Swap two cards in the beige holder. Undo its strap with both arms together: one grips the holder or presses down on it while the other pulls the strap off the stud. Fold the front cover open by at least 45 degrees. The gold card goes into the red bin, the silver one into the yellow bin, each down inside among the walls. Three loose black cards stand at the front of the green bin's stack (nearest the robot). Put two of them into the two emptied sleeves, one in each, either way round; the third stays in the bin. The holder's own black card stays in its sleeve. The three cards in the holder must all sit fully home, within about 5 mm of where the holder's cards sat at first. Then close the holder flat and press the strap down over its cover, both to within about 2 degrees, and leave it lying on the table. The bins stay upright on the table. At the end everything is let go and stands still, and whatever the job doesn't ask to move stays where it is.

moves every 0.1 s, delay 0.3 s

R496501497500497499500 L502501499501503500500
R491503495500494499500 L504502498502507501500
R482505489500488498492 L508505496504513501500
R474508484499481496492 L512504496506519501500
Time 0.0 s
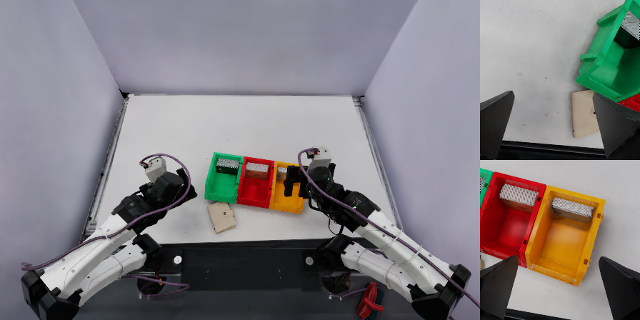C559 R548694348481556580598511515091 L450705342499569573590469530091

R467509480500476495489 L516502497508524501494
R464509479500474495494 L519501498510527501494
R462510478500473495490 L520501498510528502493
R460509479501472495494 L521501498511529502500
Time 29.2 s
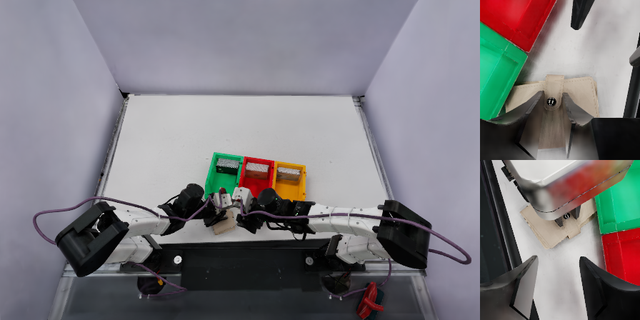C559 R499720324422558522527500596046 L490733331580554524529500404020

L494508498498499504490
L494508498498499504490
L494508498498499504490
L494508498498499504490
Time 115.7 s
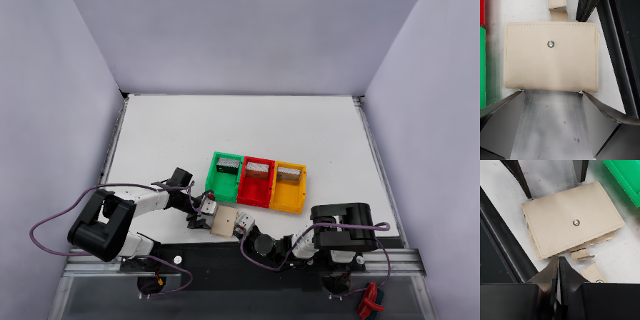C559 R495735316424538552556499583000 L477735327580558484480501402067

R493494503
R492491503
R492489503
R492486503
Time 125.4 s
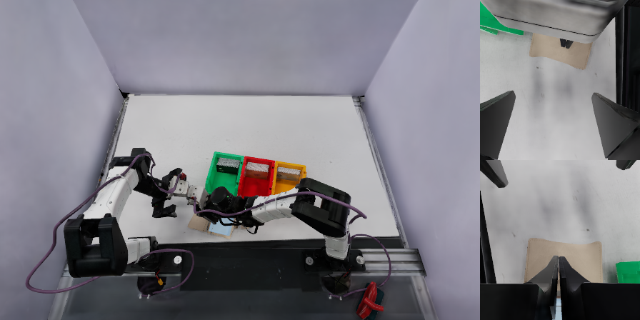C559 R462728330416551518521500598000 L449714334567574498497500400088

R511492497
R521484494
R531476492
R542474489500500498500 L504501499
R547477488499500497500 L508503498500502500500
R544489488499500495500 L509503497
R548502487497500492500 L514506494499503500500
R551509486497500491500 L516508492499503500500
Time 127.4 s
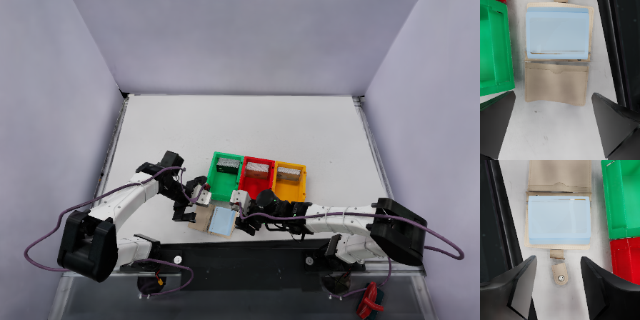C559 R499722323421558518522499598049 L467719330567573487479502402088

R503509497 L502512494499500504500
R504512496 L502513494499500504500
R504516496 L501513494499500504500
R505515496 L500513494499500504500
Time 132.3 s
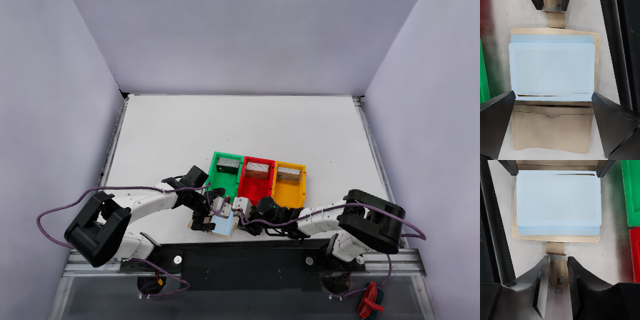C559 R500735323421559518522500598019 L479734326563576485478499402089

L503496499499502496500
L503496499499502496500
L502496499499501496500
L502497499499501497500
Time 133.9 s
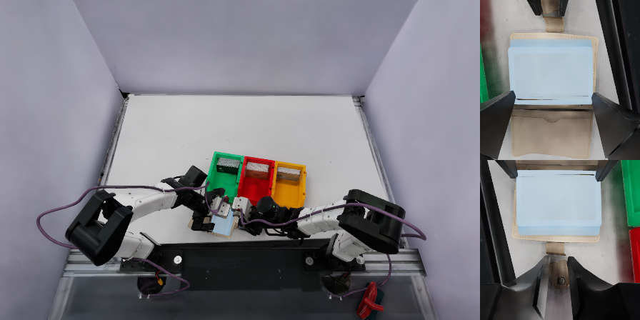C559 R500735323421559518522500598019 L479734326566573484477499403089

L499505500
L499504500500500501495
L499504500500500501495
L499504500
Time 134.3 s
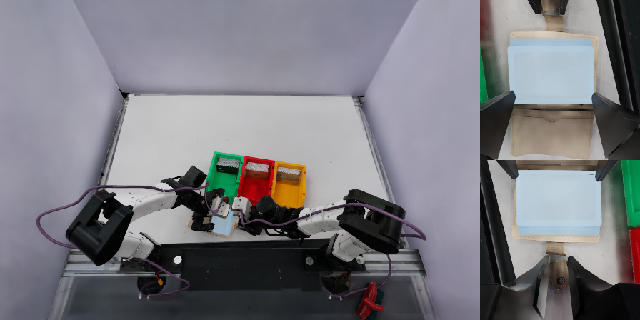C559 R500735323421559518522500598019 L479734326566573484477500403089

L498504499
L498504499
L498504499
L498504499500500501495
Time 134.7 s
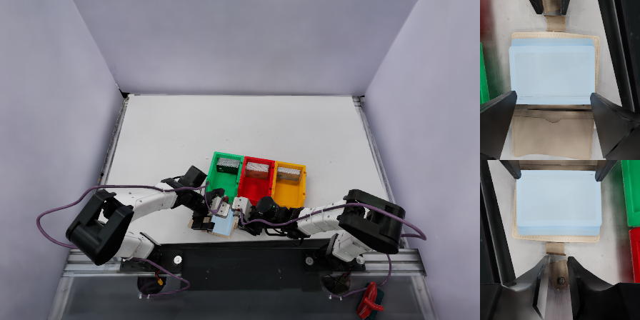C559 R500735323421559518522500598019 L480734326567573484477500403085

L498504499500500501495
L498504499
L498504499
L498504499
L498504499
L498504499
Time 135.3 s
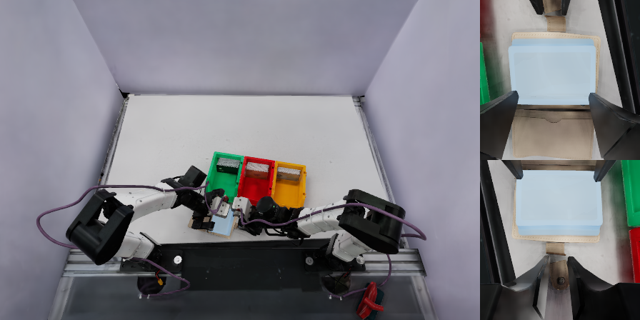C559 R500735323421559518522500598019 L480734327567572484477500403081

L498504499
L498504499
L498504499
L498504499
L498504499
L498504499
L498504499
L498504499
L498502499
L498501499
L498499499
L498497499
L498498499500500502509
L498498499500500502509
L498498499500500502508
L499498500
L499497500
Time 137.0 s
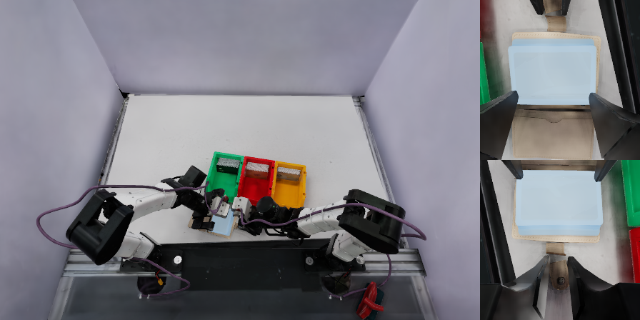C559 R500735323421559518522500597019 L480734326567573484477500403088

L499497500
L498498501
L498499502
L498500502
L499500502
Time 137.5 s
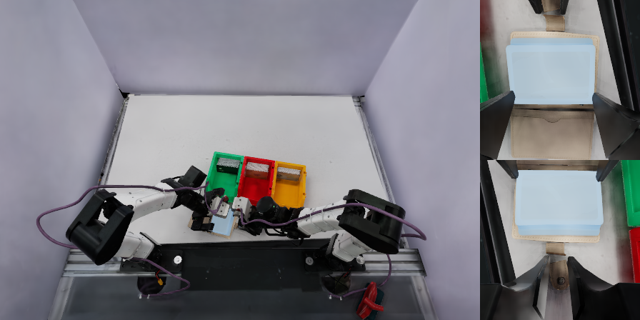C559 R500735323421559518522500597019 L479734326567573484477500403090

L499501502
L499502502
L499503502
L499503501
L499504501
L499504501
L499504501
L499504501
L499504501
L499503501
L499503501
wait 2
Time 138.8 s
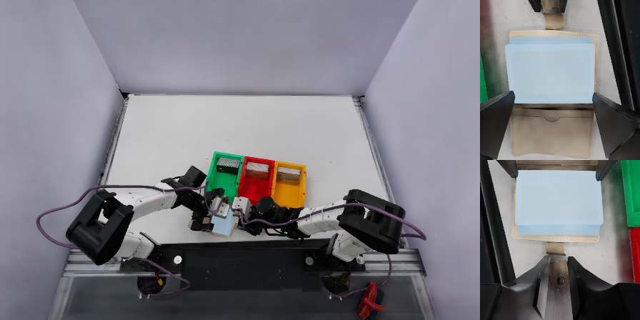C559 R500735323421559518522500597019 L479734326566574484477500403090

hold
L501499500
L501498500
L501498501
L501497502
L501498502
L501499502
L502500502
L502501502
L502501502
L501501502
L501501502
L501501502
L502501502
L502501502
L501501502
L501500502
L501501502
L501501502
L501499502
L501497502
L500496502
L500494502
L500494502
L500494502
L500494502
L500494502
L500494502
L500494502
L500494502
L500494502
L500494502
L500494502
L500493502
L500491502
L500489502
L500487502
L501487503
L501487503
L502488504
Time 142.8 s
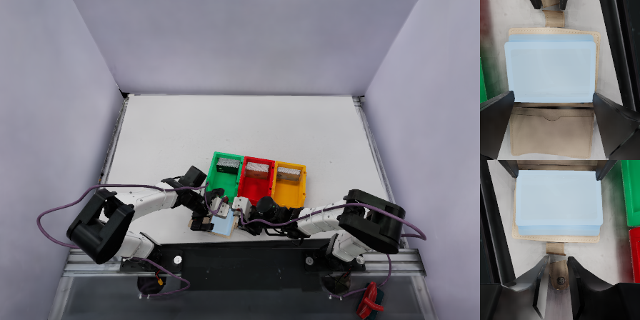C559 R500735323421559518522500597020 L479735326565574484477500403090

L502488504
L502488504
L502488504
L502489504
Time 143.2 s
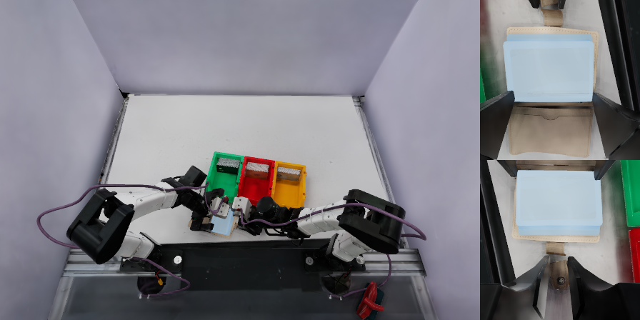C559 R500735323421559518522500597020 L478735326565574483477499403090

L502492503
L502496502
L501498501
hold
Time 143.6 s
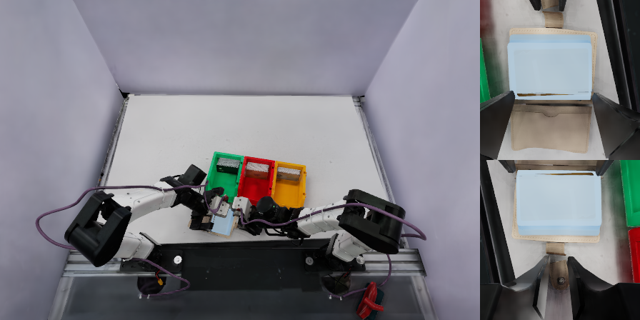C559 R500735323421559518523500597020 L478732327565574484477499403090

L502499501
L502499500
L502500500
L502499500
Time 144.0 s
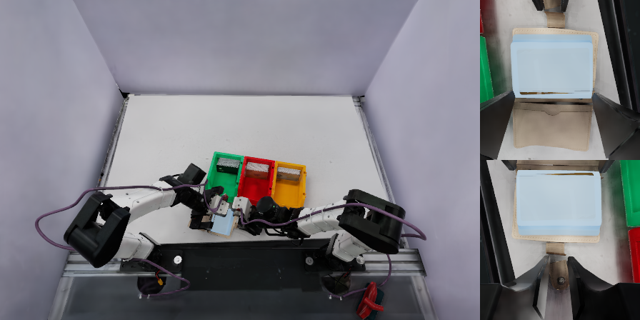C559 R500735323421559518523500597020 L478732327565574484477500403090

L502500500
L502500500
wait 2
L501501500
L501503500
L501505500
L500507499
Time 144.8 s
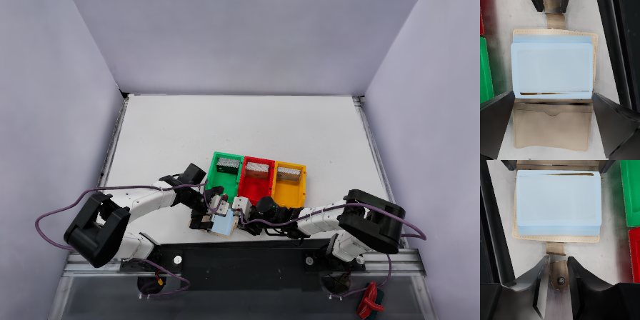C559 R500735323421559518523500597020 L478732327566574484477500403090

L499508497
L498510496
L497510494498499502500
L497511493497499502500
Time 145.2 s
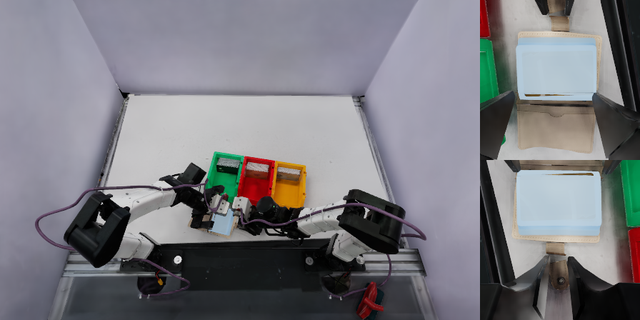C559 R500735323421559518523500597020 L479731328567573486477502403090

L496512492497499502500
L495513492497499503500
L495512492496499503500
L495511492496499503500
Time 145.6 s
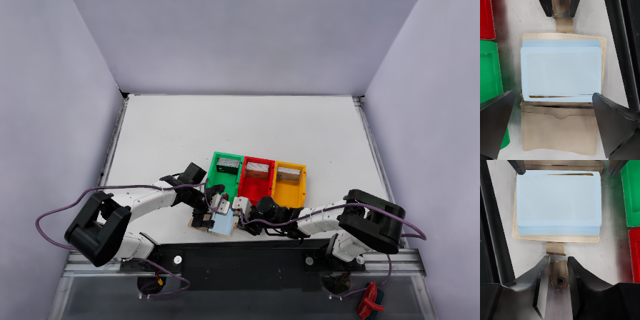C559 R500735323421559518523500597020 L480732329567573487477504403090

L494511492496499503500
L495510492497499503500
L495509492497499503495
L495508493497499502495
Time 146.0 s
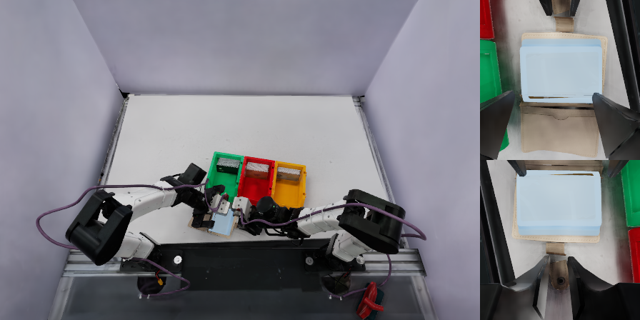C559 R500735323421559518523500597020 L480732329567573486477503403090

L497506495498499502495
L498504497
L498503498
L498502498
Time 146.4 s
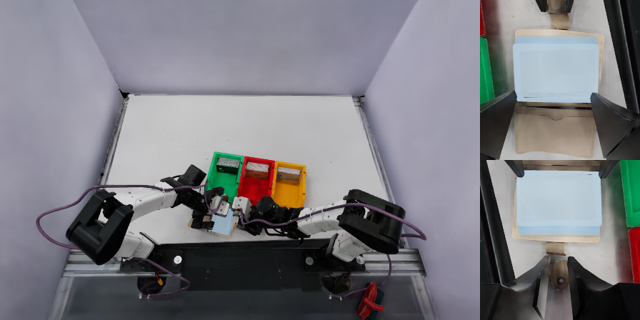C559 R500735323421559518523500597020 L479734328567573485477501403085

L498502499
L499502499
L498502499
L498502499
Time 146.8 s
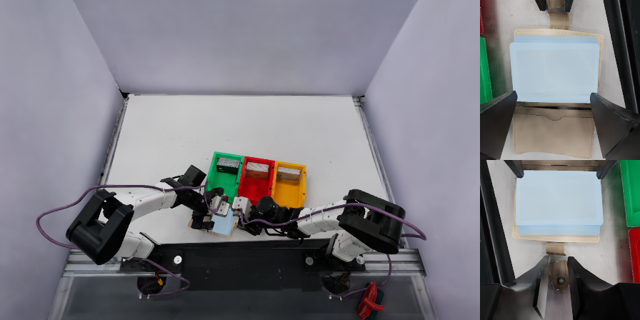C559 R500735323421559518522500597020 L479734327567573485478501402084

L498502499
L498502499
L499501499
hold
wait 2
